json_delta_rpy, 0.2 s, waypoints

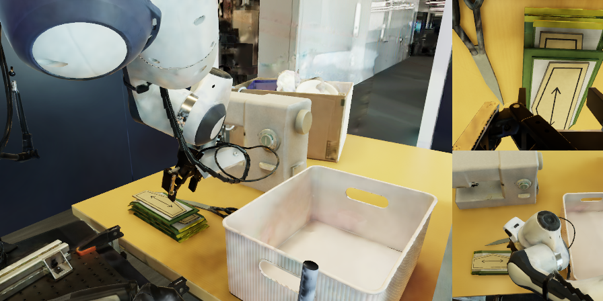R 517 106 93, -5 36 -93, -99 -14 0, 67. Camera 73 -566 493, 63 70 -33, 75 -66 0

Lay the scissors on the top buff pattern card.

{"arm": {"position": {"x": 47.2, "y": 2.9, "z": 8.0}, "rotation": {"roll": -11.2, "pitch": -1.1, "yaw": 4.1}}}
